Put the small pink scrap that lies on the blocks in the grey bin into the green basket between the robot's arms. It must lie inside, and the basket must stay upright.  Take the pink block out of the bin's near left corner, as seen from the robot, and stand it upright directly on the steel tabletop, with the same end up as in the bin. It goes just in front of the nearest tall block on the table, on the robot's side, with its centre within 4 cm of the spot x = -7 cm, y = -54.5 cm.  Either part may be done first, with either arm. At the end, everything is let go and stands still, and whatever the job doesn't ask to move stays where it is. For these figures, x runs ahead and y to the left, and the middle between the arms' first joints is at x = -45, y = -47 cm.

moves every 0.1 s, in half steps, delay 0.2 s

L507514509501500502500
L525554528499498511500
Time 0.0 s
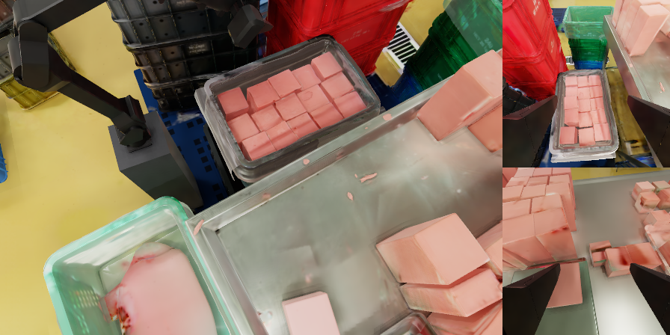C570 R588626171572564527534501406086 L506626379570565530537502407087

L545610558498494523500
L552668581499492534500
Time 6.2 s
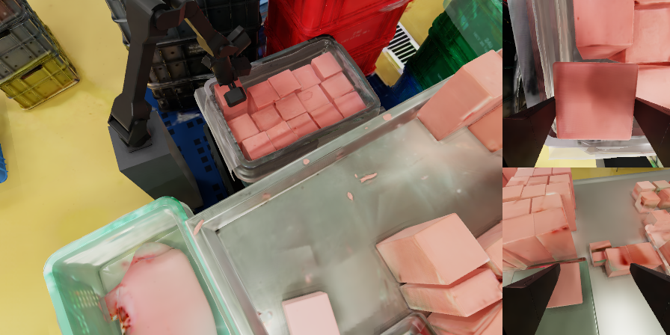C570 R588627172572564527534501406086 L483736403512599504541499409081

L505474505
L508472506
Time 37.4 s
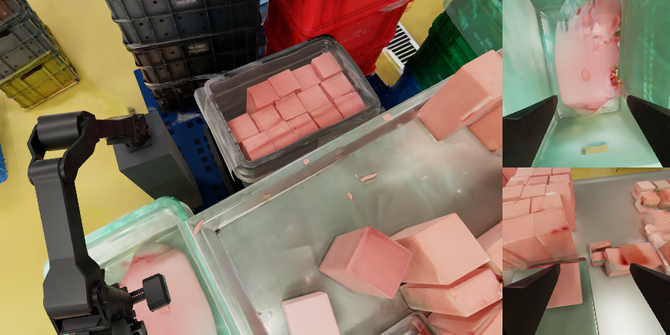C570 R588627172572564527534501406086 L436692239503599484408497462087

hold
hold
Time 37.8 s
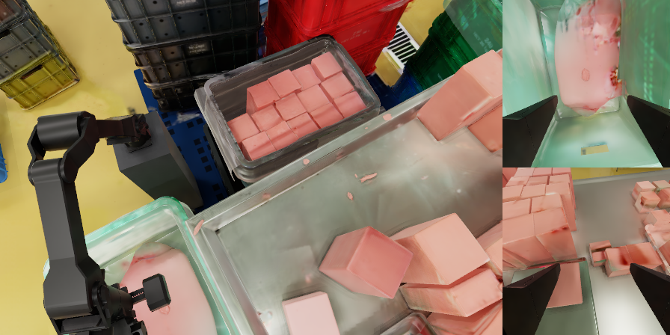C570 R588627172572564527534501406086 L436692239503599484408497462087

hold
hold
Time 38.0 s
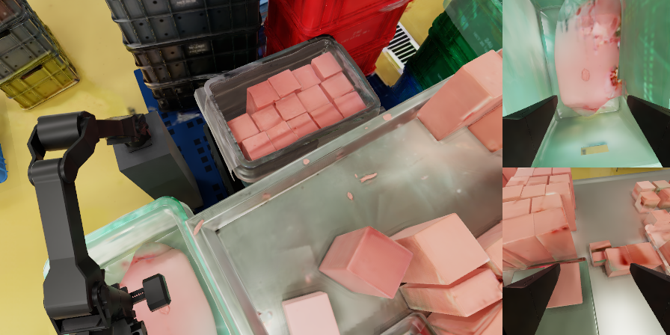C570 R588627172572564527534501406086 L436692239503599484408497462087

hold
hold
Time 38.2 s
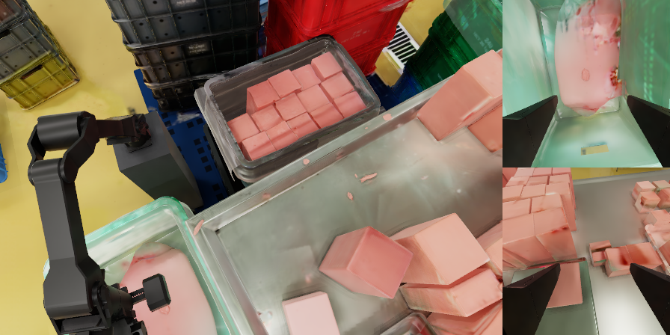C570 R588627172572564527534501406086 L436692239503599484408497462087

hold
hold
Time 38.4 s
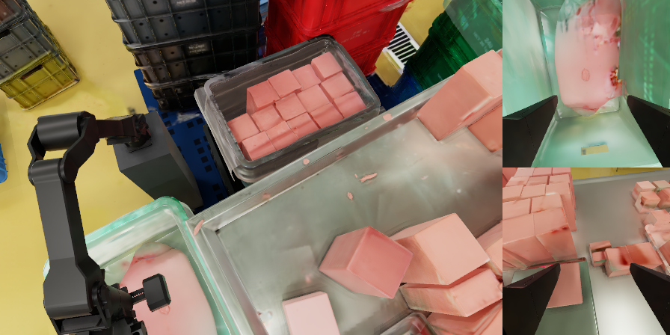C570 R588627172572564527534501406086 L436692239503599484408497462087

done
